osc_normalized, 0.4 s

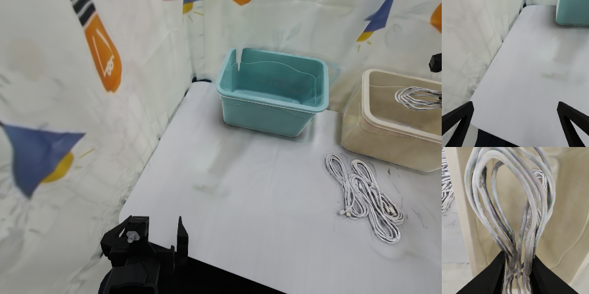R 542 -510 214, 4 -3 -100, 96 -28 4, 25. L 289 162 120, 85 7 -53, 1 -99 -12, 99. Base. Camera 218 24 557, 50 0 -86, 0 -100 0

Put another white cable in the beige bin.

[0.108, -0.020, -0.341, -0.005, 0.010, -0.125, 1.00, 0.000, 0.000, 0.000, 0.000, 0.000, 0.000, -0.98, 0.000, 0.000, 0.000]
